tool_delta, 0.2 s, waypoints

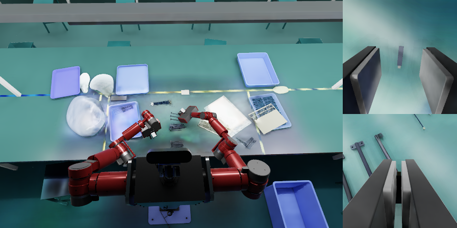R 90 1341 740, -54 71 45, 64 -1 77, 4. L -128 1333 540, 10 98 -15, -85 0 -53, 35. Camera 1376, 1 88 48, 100 -1 0

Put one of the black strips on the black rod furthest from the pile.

R501501500500500500499 L500500500500500500501
